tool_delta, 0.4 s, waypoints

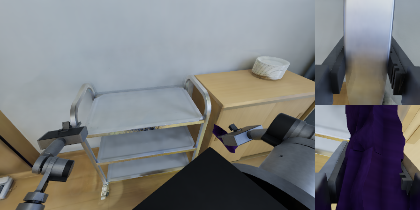R 345 584 481, -24 76 60, 93 -1 38, 27. L -428 511 504, -20 35 92, 98 0 21, 25. Base. Head -37 38. Camera 569, -1 61 79, 100 1 0

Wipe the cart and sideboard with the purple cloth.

R456438587505507492473 L500500500500500500475 B500500500 E501500
